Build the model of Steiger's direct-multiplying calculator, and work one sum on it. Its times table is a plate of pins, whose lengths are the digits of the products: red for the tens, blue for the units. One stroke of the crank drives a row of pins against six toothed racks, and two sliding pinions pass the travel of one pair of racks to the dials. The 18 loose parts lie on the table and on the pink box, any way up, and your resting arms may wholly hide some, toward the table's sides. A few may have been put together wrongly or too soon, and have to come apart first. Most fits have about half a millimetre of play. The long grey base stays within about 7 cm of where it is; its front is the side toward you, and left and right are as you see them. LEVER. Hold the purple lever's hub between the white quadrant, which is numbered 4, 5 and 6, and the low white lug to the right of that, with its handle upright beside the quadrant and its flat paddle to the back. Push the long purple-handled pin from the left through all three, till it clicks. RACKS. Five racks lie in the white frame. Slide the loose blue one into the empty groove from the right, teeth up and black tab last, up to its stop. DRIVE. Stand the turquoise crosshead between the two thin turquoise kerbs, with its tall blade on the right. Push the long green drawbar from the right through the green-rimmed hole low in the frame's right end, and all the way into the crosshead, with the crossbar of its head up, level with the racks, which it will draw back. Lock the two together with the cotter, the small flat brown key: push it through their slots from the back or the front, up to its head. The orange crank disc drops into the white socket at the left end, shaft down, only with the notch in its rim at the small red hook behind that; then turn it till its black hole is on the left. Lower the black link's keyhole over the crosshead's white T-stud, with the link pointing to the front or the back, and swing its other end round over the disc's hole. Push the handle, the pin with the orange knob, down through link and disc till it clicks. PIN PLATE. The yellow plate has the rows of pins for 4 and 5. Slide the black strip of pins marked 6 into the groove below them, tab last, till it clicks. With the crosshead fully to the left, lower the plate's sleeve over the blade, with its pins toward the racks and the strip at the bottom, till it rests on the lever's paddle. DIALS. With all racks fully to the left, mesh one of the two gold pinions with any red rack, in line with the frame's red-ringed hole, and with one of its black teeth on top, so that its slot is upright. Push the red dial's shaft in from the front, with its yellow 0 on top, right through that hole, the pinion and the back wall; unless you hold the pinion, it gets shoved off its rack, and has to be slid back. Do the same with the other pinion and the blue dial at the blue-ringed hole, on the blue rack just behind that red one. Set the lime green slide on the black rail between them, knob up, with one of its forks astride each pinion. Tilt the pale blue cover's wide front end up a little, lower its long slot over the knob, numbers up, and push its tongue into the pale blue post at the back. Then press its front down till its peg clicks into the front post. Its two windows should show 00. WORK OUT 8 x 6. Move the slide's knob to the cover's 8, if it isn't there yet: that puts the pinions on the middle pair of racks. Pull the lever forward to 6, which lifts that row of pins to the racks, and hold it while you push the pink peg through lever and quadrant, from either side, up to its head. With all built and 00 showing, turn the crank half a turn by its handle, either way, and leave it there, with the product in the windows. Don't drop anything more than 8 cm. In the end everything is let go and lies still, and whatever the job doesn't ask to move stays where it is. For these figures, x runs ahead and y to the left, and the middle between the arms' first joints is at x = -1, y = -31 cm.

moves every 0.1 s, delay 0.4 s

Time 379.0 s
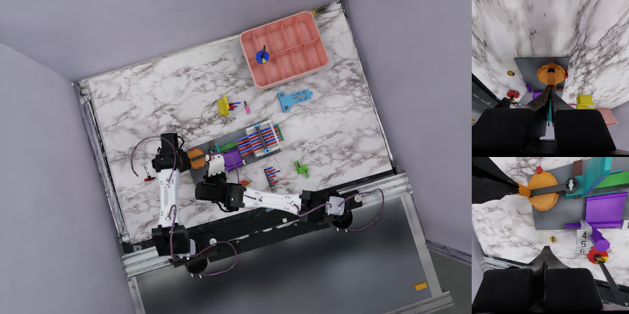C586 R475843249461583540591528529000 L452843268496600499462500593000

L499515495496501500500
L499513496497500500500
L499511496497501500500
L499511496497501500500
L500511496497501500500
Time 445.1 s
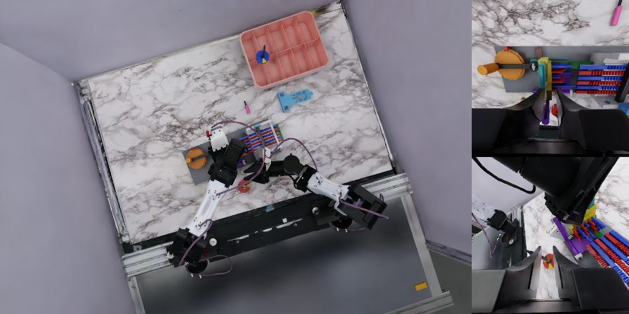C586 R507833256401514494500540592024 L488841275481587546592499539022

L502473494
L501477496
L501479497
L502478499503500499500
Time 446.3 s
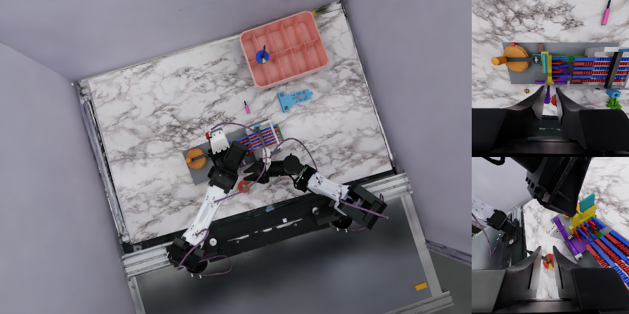C586 R507833256401514494500540592024 L489831272482587547592498539022

L500504501
L500504501
L500504501
L500504501
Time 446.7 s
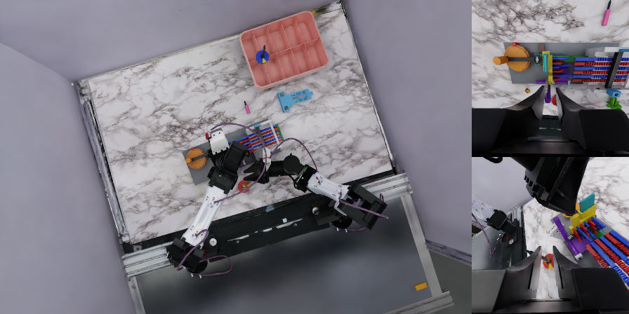C586 R507833256401514494500540592024 L488831272481586547592499540022

L501504501
L501503501
L501503501
hold
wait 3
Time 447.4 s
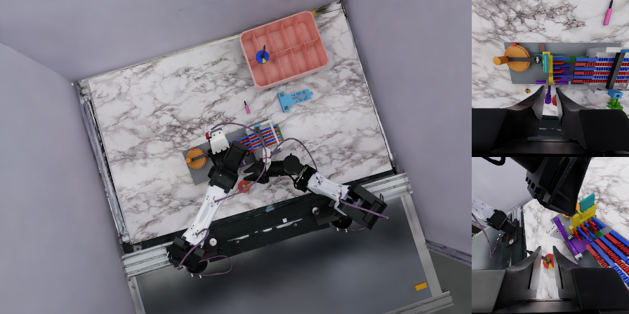C586 R507833256401514494500540592024 L488832272481587546592500540022

R500497500507497501500
R501494500513495501500
R500483500524492504522
R501473498532489506522
R496471476536481510531
R490475456536475511516
R487488437531470509511
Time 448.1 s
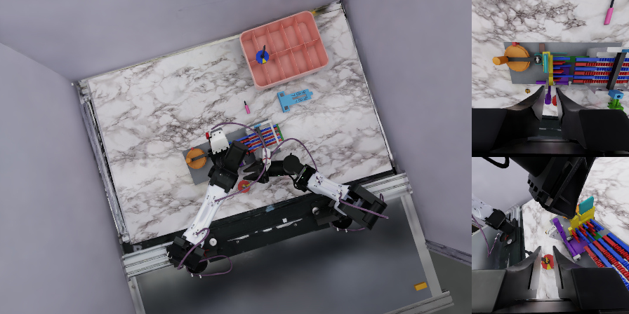C586 R506832256401513494499535594026 L488832272480587546592500540022

R486496424528467509500
R488500423524470508500
R490504425522473507500
R477517443510490496500
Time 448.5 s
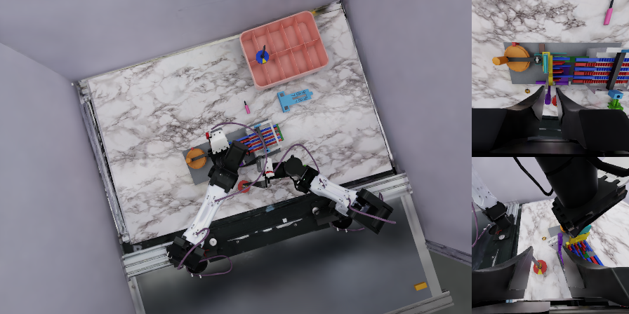C586 R504822249402506479479500598060 L488832272481587546592499540022

R465529462499507485500
R462539487491522478500
R466543506487531474500
R475544520486537475500
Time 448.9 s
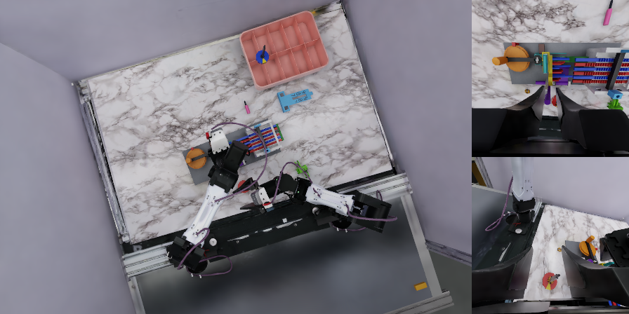C586 R500821228410505456456480587060 L488832272481587546592499540022

R479542525485540476500
R484543525486545478500
R487546526487549478500
R494544526491554481500
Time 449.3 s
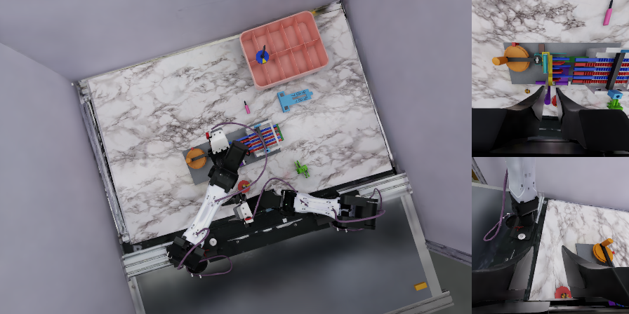C586 R488829221407518470468493594060 L488832272481587546592499540022

R499542528494557484500
R508535526499558490500
R514528525503558494500
R519518520508553499500
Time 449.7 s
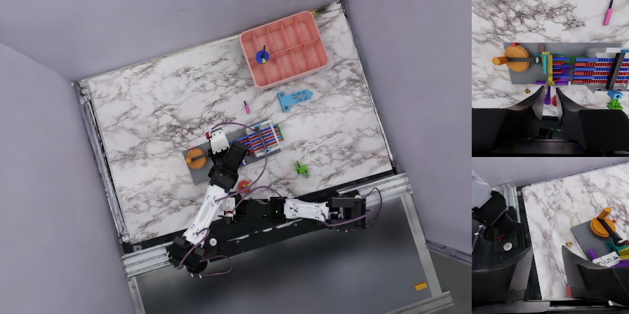C586 R482837225405532500502505600060 L488832272481587546592499540022

R521509515512549503500
R520506509514541507500
R518506503515535509500
R514520501512524506500
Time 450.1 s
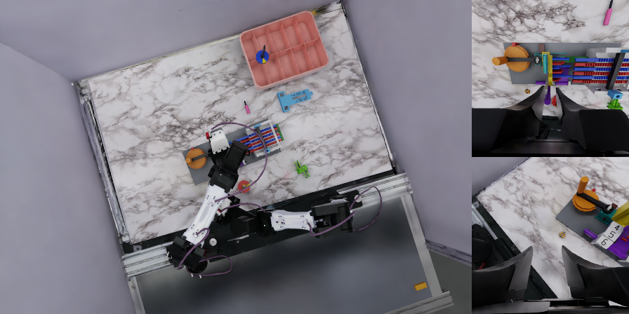C586 R480846229422540548554506584060 L488832272481587546592499540022

R510532500509515503500
R507534507506508499500
R503530512504505498500
R502519515503504498500
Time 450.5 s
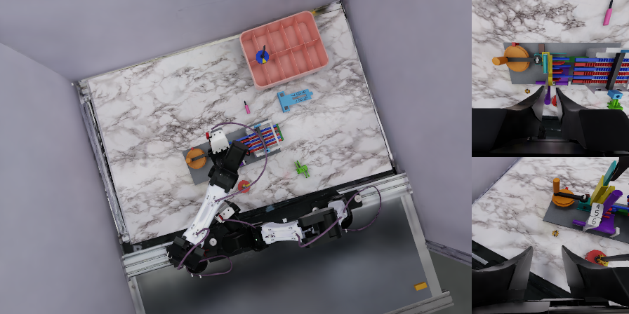C586 R481847228437530571576505565060 L488832272481587546592499540022

R503514517504504497500
R505511515504503496500
R506509510504502496500
R507508505503501496500
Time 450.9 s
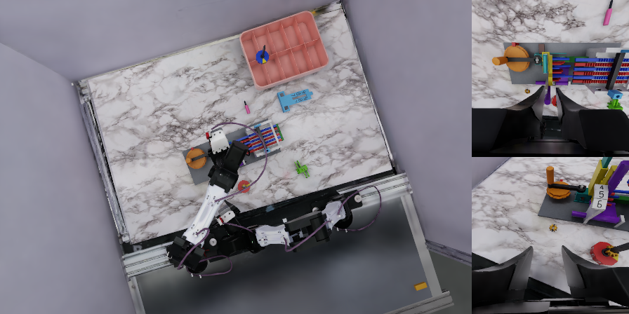C586 R481856228441526577580504560060 L488832272481587546592499540022

R508509503503501495500
R509510503503501495500
R509510503503501494500
R509510503503501494500
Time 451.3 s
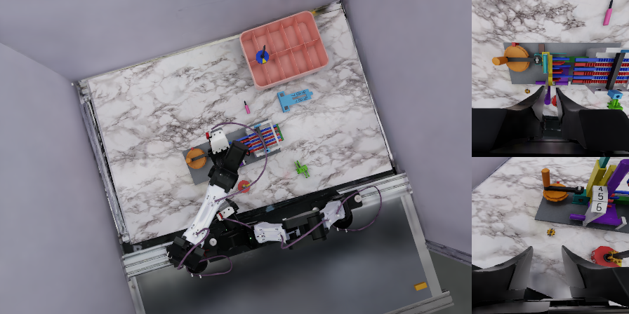C586 R480856232443525578582505558060 L488832272481587546592499540022

R508509503503501495500
R508508502503501496500
R507506502502501496500
R505504501
R502501500
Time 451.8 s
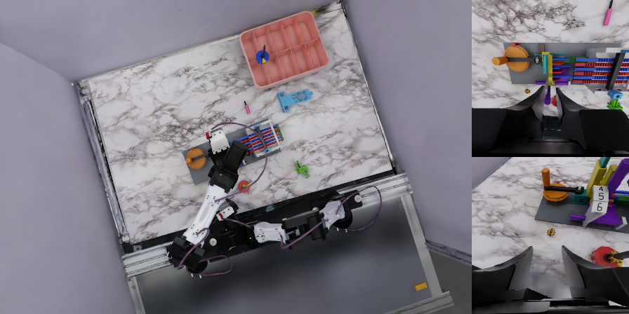C586 R480857232443525579582504558060 L488832272481587546592499540022

hold
hold
hold
R499498499
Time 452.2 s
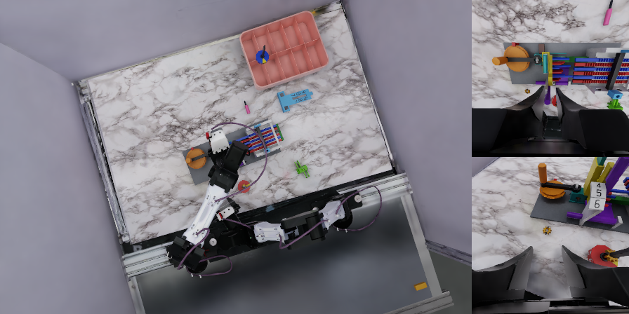C586 R482858233445525580582499557060 L488832272481587546592499540022

R499498499
R499498499
R499498499
R499498499
R499498499
R495499503499499502493
R492499506499499502493
R487501512499498502488
R483503518499498502493
R480506521499498501495
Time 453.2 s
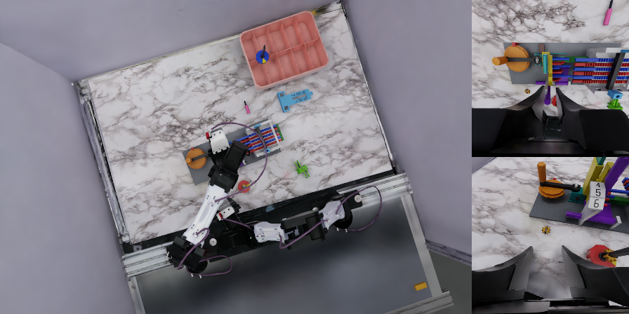C586 R482859233445525580582498557059 L488832272481587546592499540022

R479507523
R478504518499497502500
R477500514499496503500
R479499510499497503500
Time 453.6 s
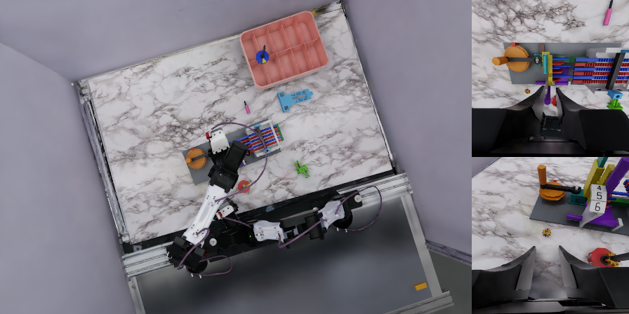C586 R481859235445525580582498557047 L488832272481587546592499540022

R482500508498497503500
R485500505498497502500
R488500503498497502500
R488500501499496502500
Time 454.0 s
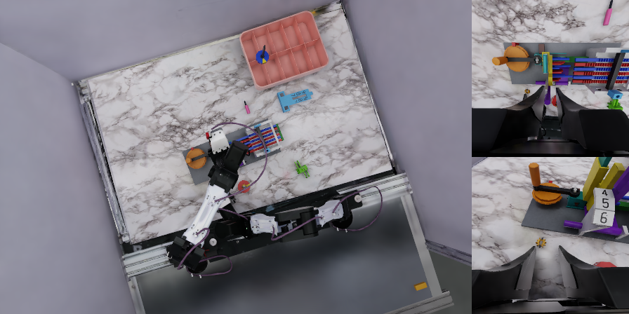C586 R478862243447525581584497555047 L488832272481587546592499540022

R488500500499496502500
R489499501499497502500
R490500501498497502500
R491500501498497501500
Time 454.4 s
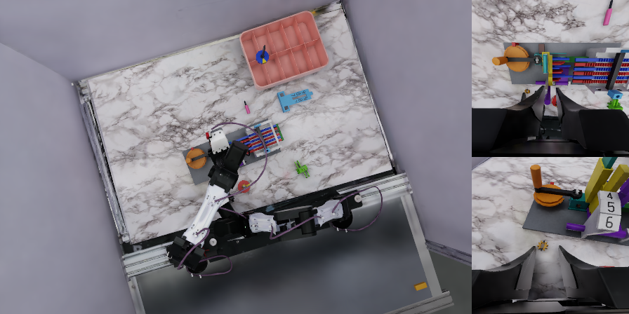C586 R477862243447525581583498555047 L488832272481587546592499540022

R493499501
R496499500
R498499499
hold
